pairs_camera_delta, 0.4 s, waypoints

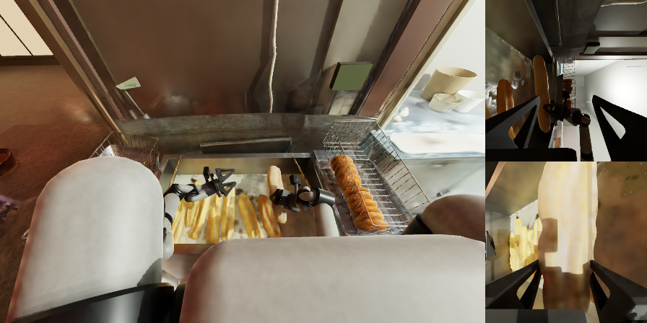R 161 178 772, -45 19 87, 85 39 35, 71. L -42 71 746, 86 -39 32, -3 -68 -73, 88. Base. Camera 841, -2 -68 -73

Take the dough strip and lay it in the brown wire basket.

R: position x=-54 y=-28 z=-25 rotation rx=+1.2 ry=-16.9 rz=+17.6 grip=-3 | L: position x=+1 y=+1 z=+1 rotation rx=-0.2 ry=-0.2 rz=+0.2 grip=+2 | base forward=+0 left=+0 turn_left=+0.0
